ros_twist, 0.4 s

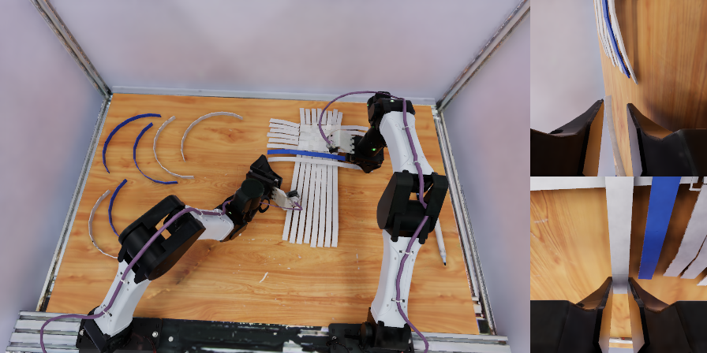R 461 -341 27, -7 15 -99, 99 -11 -9, 14. L 466 -33 34, 86 -42 -28, -28 7 -96, 24. Camera 49 -48 855, 41 1 -91, 2 -100 0

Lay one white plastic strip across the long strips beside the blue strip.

right_twist: {linear: {x: 0.000, y: -0.001, z: 0.000}, angular: {x: 0.00, y: 0.00, z: 0.00}}
right_gripper: {position: 0.000}
left_twist: {linear: {x: -0.050, y: 0.064, z: 0.051}, angular: {x: -0.25, y: 0.16, z: 0.28}}
left_gripper: {position: 0.024}
